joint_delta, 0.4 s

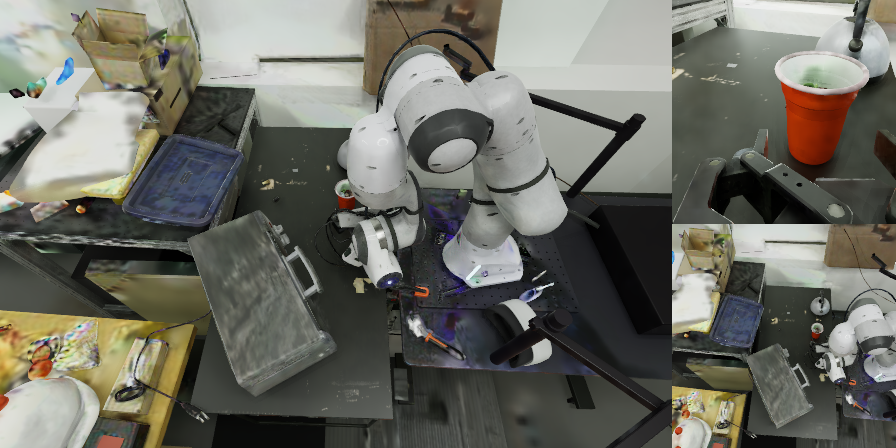R joints 15 33 -6 -152 -99 111 5, 341 -177 56, 28 -90 -32, -96 -30 0, 89. Camera 369 496 950, 2 -56 -83, -100 -3 0

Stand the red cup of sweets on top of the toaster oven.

R445526452533414534504500
